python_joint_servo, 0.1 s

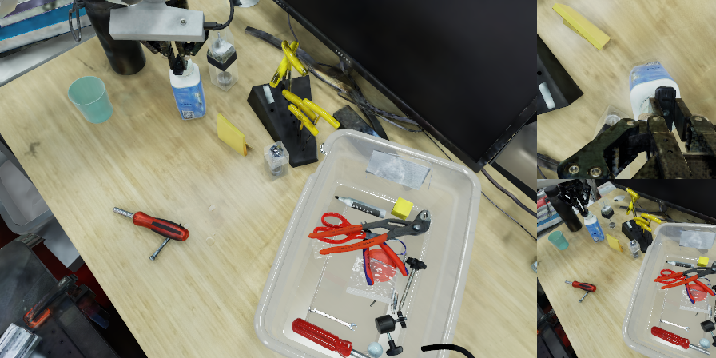R joints 10 24 13 -102 -6 125 -17, 604 235 174, -1 -1 -100, -64 77 -1, 17. Camera 309 -282 813, 33 32 -89, 69 -72 0
arm.servo_j([0.170, 0.423, 0.225, -1.778, -0.103, 2.188, -0.297])
arm.gripper.move(0.017)

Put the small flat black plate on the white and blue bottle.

arm.servo_j([0.174, 0.460, 0.225, -1.740, -0.104, 2.197, -0.297])
arm.gripper.move(0.000)
